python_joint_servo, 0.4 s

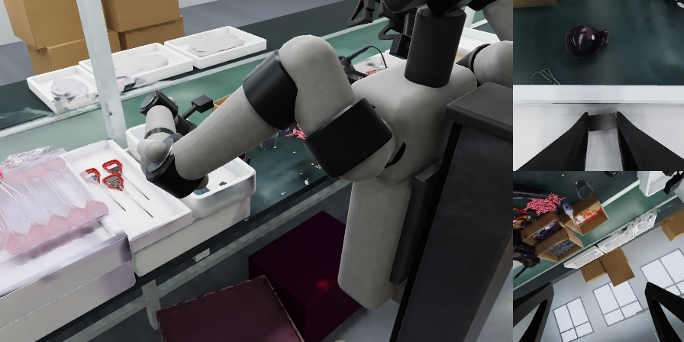R joints 48 68 127 -142 27 -40 -85, 277 -254 434, 77 3 -63, 30 86 41, 89. L joints -40 23 -37 -78 -5 20 -72, 547 30 112, -3 -59 -81, -100 3 1, 27. Camera -298 552 726, 63 -53 -57, -65 -76 0
right.servo_j([0.831, 1.195, 2.219, -2.476, 0.478, -0.698, -1.491])
right.gripper.move(0.089)
left.servo_j([-0.697, 0.394, -0.652, -1.354, -0.090, 0.352, -1.261])
left.gripper.move(0.027)

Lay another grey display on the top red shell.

left.servo_j([-0.708, 0.573, -0.583, -1.593, 0.077, 0.668, -1.123])
left.gripper.move(0.023)
